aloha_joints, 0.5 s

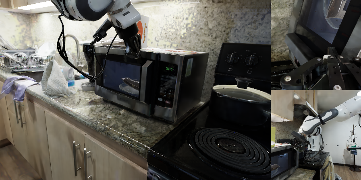R joints 12 23 -9 -94 9 152 63, 802 55 256, 57 6 -82, 73 42 53, 0. Camera 333 -433 336, 65 70 -29, 74 -67 5
[0.210, 0.394, -0.165, -1.639, 0.155, 2.652, 1.102, 0.00]

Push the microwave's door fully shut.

[0.200, 0.492, -0.165, -1.498, 0.158, 2.615, 1.117, 0.00]
